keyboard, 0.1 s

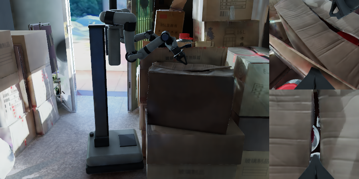R 360 398 1630, 61 77 -18, -28 -1 -96, 0. L 274 351 1866, 53 43 -73, -81 0 -59, 0. Base. Camera 1370, 0 34 94, 100 0 0

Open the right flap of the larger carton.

L> r1 s4
